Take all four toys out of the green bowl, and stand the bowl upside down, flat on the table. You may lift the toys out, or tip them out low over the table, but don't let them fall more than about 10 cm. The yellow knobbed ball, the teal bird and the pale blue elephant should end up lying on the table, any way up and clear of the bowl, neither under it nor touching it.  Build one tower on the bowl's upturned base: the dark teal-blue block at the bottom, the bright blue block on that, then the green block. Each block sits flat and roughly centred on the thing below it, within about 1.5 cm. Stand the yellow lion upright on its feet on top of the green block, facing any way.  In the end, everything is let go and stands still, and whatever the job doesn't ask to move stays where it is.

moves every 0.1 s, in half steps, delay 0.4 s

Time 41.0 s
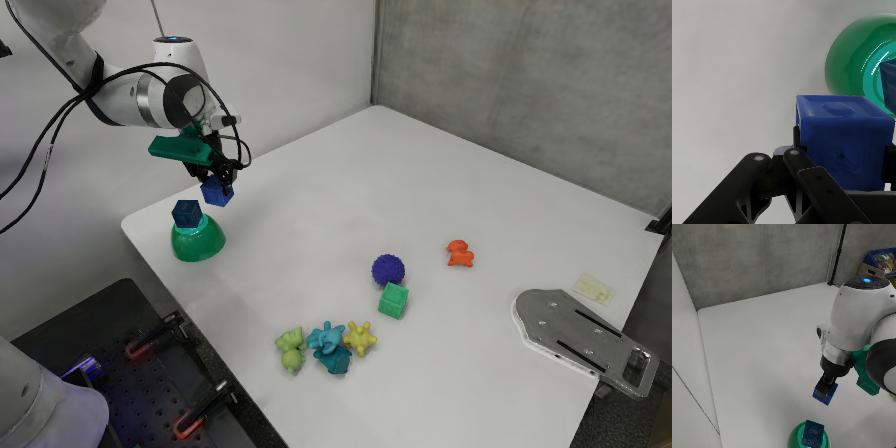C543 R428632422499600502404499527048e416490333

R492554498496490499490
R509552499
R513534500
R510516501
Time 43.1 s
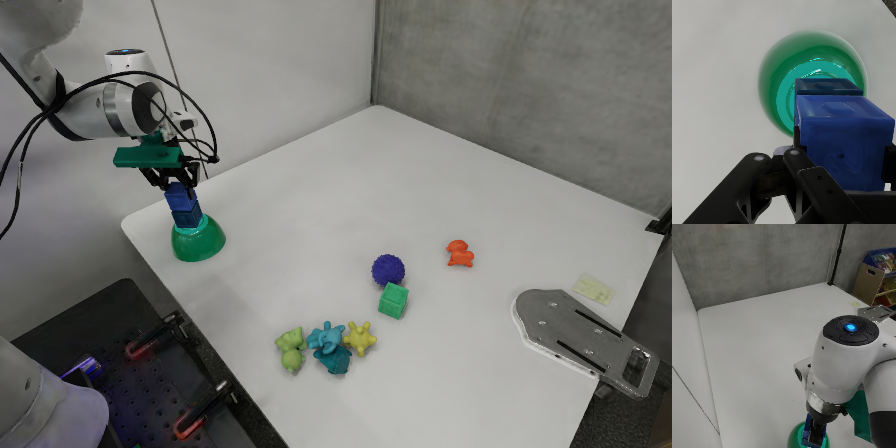C543 R402639424500600500400500499048e410494339

hold
R501508504
R499516508
R499516508500502500540
R498514508500502500540
R498514508500502500540
R498514508500502500532
R498514508500502500523
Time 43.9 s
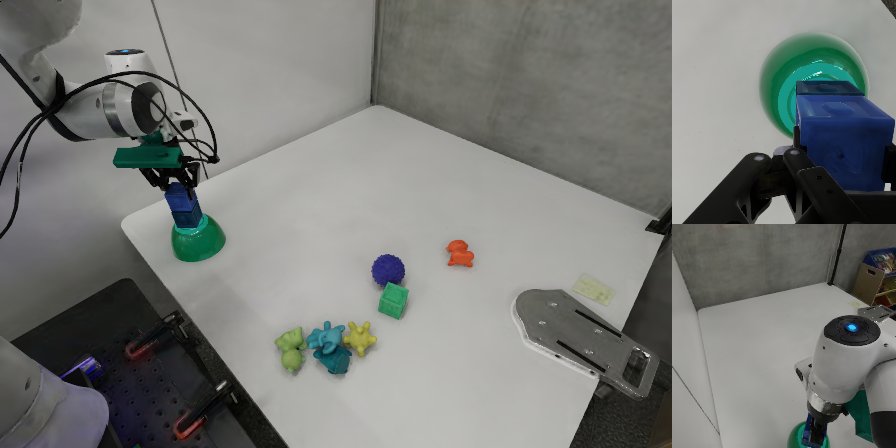C543 R403639424500600499400500499048e410494339

R498514508500502500513
R499480508
R499446510
R535422495500506500500
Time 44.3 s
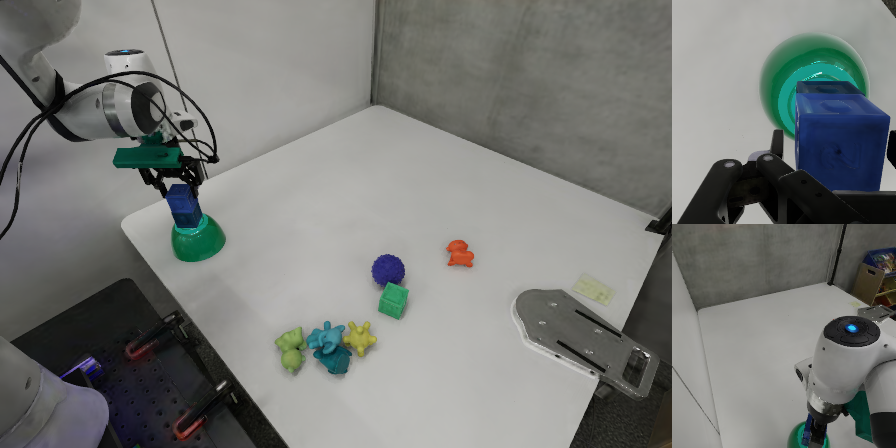C543 R403639423501600499400501499075e410494339

R569404474499508502500
R615422449499512502500
R648448428501514504500
R663474413501516504500
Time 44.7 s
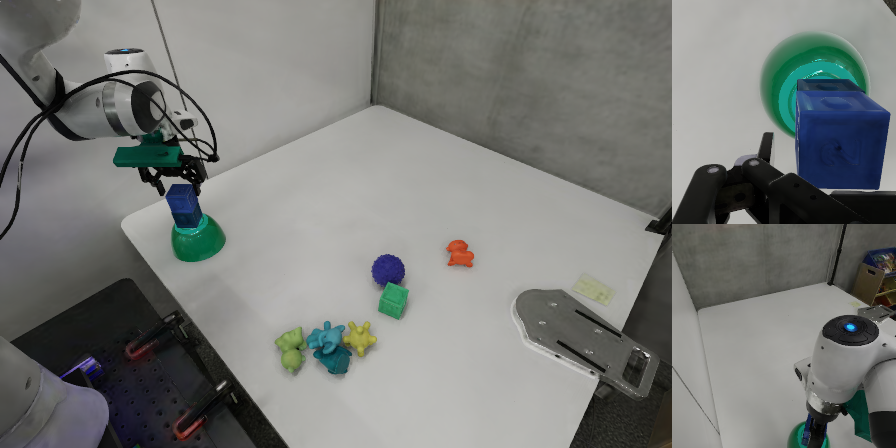C543 R403638424501600499400501499088e410493338

R665488409499516504500
R661494414501516503500
R656494421503514503500
R655502425506514502500
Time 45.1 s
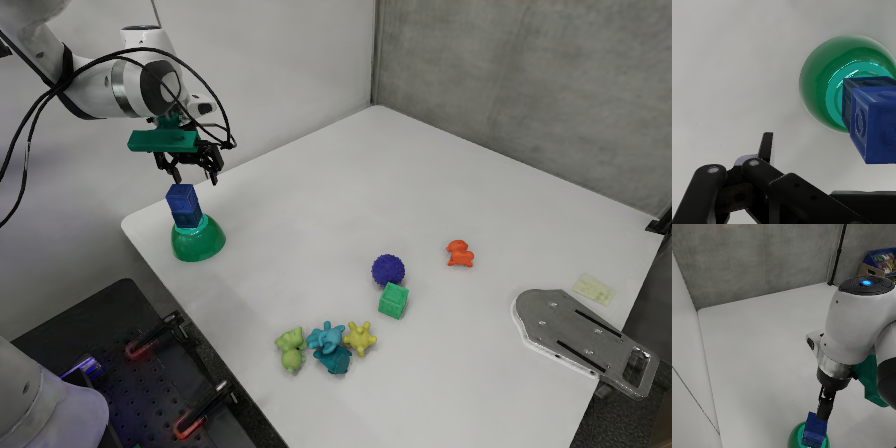C543 R420628420501600499400502506088e413488331

R655508427506514502500
R653522430506516502500
R652534434505516504500
R653548439505516504500
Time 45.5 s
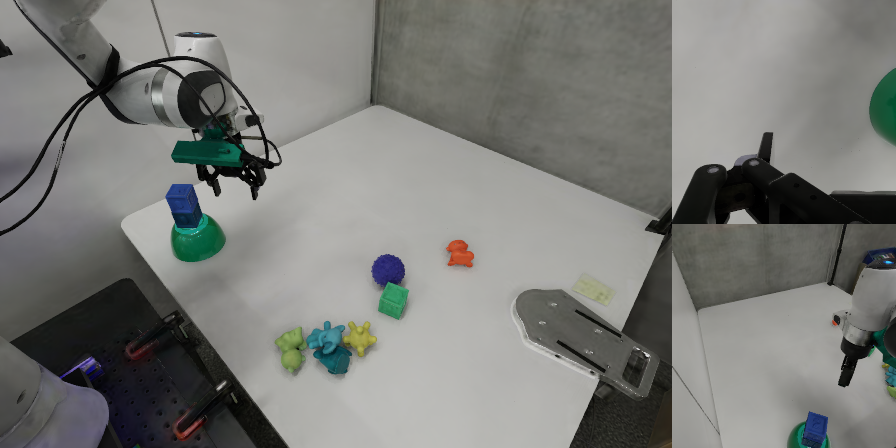C543 R447628408501600497401502515088e420486325

R655558445505514504500
R659562451506514502500
R662564454506514502500
R665566457506516502500
